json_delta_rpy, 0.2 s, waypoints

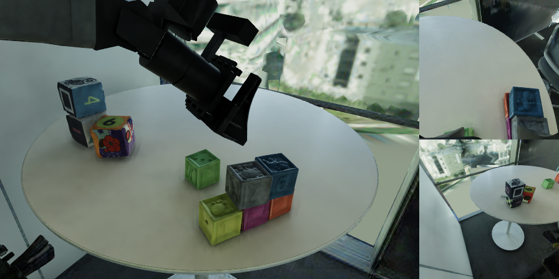R 528 -200 152, 70 -38 -60, -48 -88 -1, 74. Camera 149 -409 374, 73 48 -49, 56 -83 2

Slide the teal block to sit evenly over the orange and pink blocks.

{"arm": {"position": {"x": -23.8, "y": -52.9, "z": 8.6}, "rotation": {"roll": -0.3, "pitch": 0.4, "yaw": -4.6}}}
